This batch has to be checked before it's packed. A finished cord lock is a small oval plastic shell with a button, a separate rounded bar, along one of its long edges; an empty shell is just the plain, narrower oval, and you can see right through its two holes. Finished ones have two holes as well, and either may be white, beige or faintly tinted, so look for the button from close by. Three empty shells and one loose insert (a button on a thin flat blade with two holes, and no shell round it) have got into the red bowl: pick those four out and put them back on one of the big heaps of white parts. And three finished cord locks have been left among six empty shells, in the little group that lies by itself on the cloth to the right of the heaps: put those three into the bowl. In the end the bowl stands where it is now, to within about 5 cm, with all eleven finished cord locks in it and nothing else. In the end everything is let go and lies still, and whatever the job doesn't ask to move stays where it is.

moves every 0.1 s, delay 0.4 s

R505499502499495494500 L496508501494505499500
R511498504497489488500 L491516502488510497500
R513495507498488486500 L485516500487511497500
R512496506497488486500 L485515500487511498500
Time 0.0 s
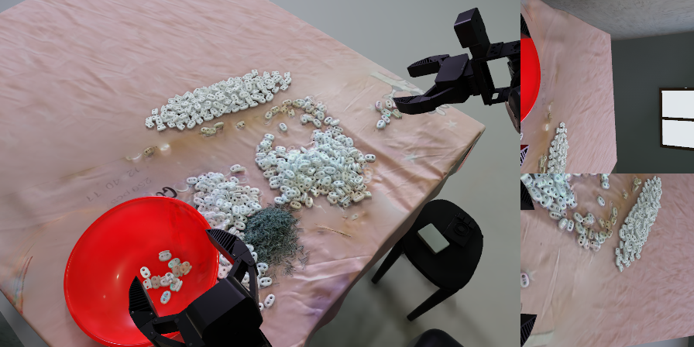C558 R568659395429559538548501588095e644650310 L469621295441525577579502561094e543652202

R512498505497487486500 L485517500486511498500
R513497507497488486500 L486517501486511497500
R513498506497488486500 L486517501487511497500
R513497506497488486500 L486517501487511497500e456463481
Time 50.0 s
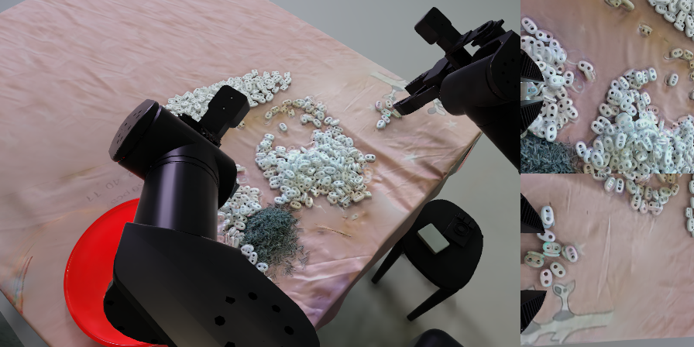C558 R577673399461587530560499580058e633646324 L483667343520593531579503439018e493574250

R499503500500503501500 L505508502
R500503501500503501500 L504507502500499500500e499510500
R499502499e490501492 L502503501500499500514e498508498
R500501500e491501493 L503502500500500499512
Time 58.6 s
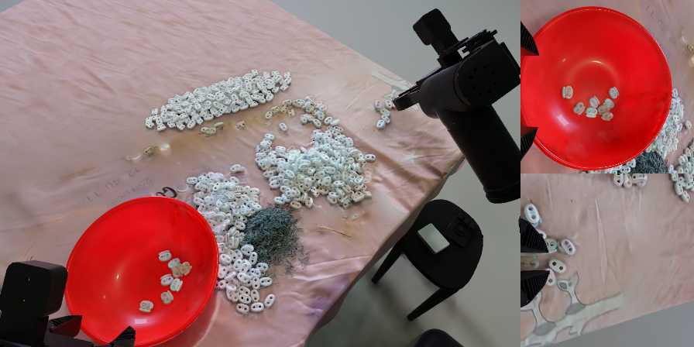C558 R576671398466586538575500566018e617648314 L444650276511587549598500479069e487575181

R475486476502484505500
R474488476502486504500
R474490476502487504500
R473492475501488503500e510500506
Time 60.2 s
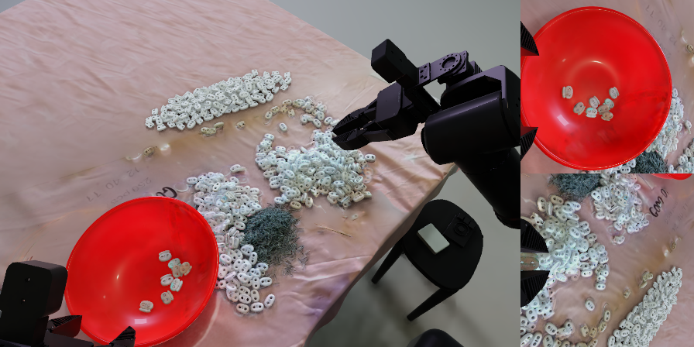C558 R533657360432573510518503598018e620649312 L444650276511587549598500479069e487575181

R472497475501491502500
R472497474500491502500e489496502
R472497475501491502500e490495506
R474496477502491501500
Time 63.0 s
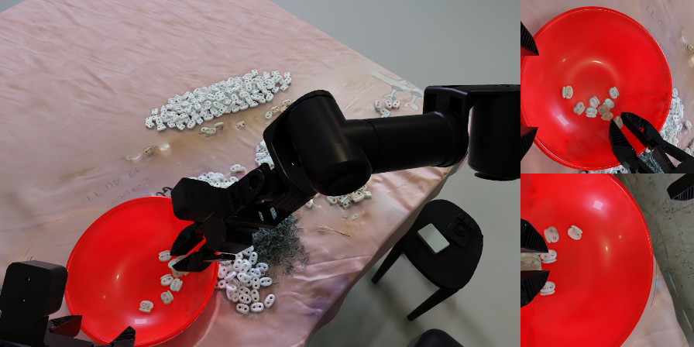C558 R463666304432570481474500597018e583615332 L444650276511587549598500479069e487575181

R495506501
R496506502
R496505504
R497505501
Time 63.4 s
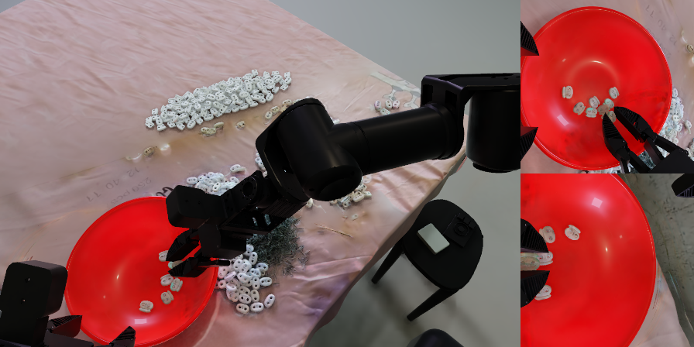C558 R461669304432571481474501597018e581611333 L444650276511587549598500479069e487575181

R498503504502500500514
R499502503501500500509
R499500502501500500506
hold
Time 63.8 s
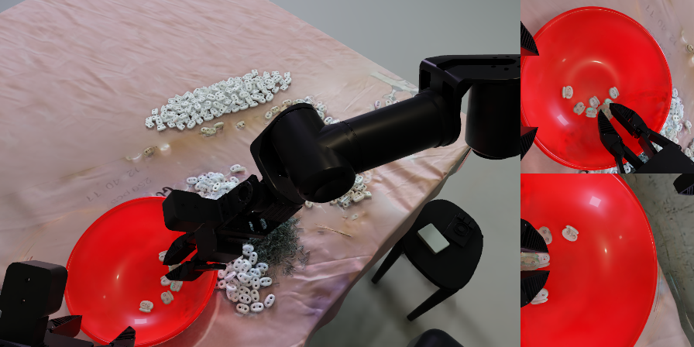C558 R460671303431570481474501597018e579606334 L444650276511587549598500479069e487575181

hold
hold
hold
R508488503
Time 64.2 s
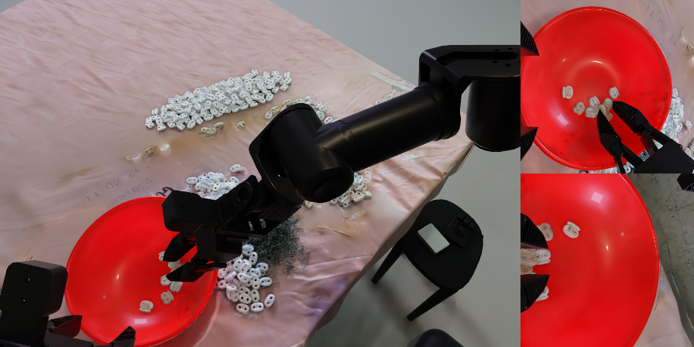C558 R460672304432571481474500597026e579603335 L444650276511587549598500479069e487575181

R516477505
R518470506
R519469503
R521471505
R521472507
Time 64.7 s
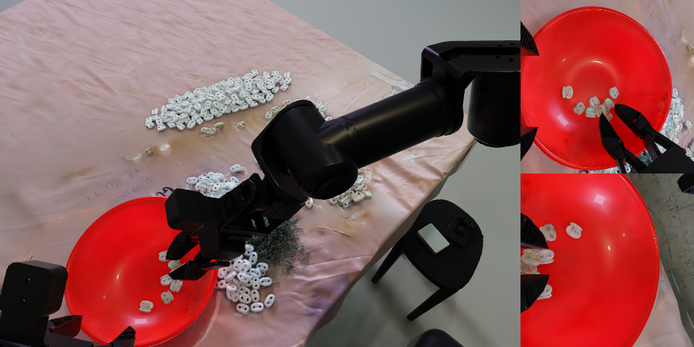C558 R463668306432571482474499597026e581602338 L444650276511587549598500479069e487575181

R524478511
R525483515499500502500
R526491520
R527498520499499502500
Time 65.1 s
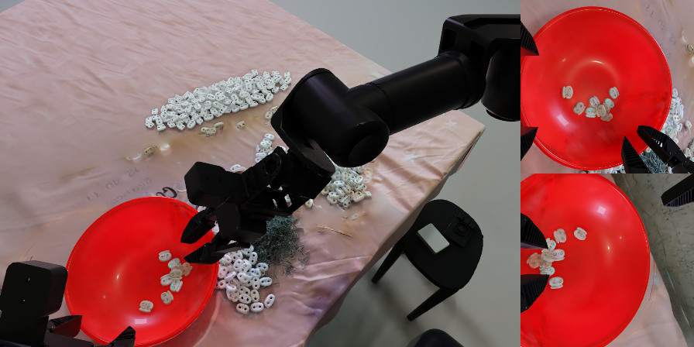C558 R472657308432571482474500597026e589600347 L444650276511587549598500479069e487575181

R527500520
R527501521499500502500
R526500521
R527502521499500502500
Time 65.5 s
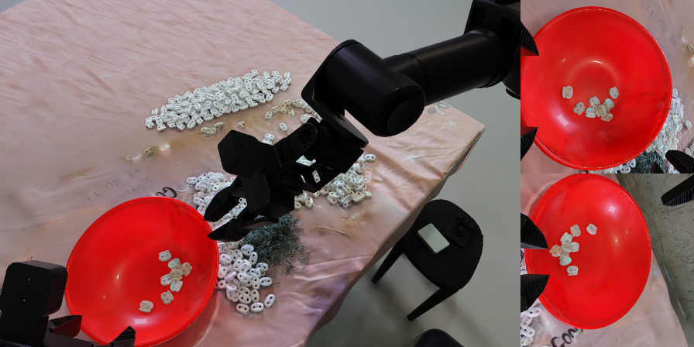C558 R482652316430569481474499597026e600600355 L444650276511587549598500479069e487575181

R526501521499503500532
R527503522499507497531
R526502522499508497523
R526503522499508497508
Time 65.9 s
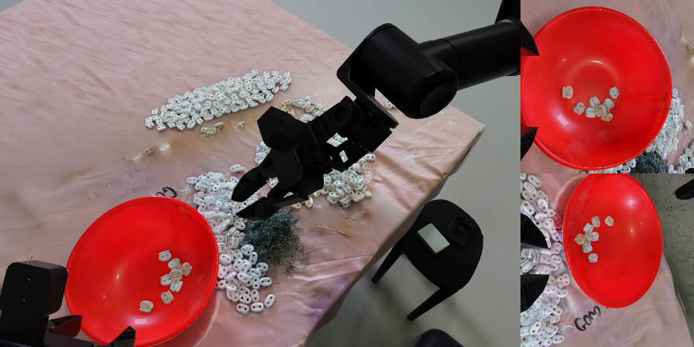C558 R492652326428567481474499597026e613601361 L444650276511587549598500479069e487575181

R527504522499508497500
R526503522499508497500
R527504523499508497500
R526503522499508497500
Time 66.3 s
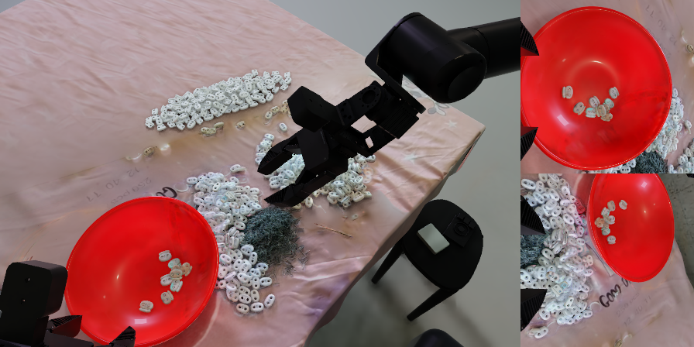C558 R503654335429570488485501599057e624601363 L444650276511587549598500479069e487575181

R527504522499508497500
R526504522499507497500
R526504523499508497500
R526503523499508497500
